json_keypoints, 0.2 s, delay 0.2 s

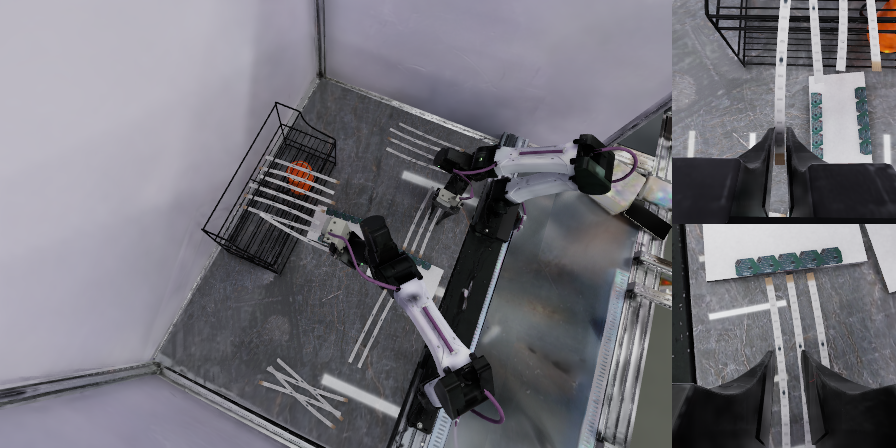R 170 -168 74, 12 84 -53, 99 -15 -1, 24. L 399 86 209, 82 5 -57, 5 -100 -3, 8. Camera 305 291 1142, 12 -28 -95, -91 -42 1
{"right": {"points": [156.2, -268.4, 138.2, 148.3, -164.7, 74.5, 191.9, -171.1, 73.8]}, "left": {"points": [301.3, 79.8, 277.6, 400.0, 72.0, 208.3, 398.7, 100.2, 209.0]}}

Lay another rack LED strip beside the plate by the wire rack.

{"right": {"points": [150.0, -258.1, 181.3, 167.2, -158.3, 113.4, 206.9, -176.2, 111.2]}, "left": {"points": [231.5, 86.7, 282.7, 337.0, 74.0, 226.1, 337.7, 94.0, 226.5]}}
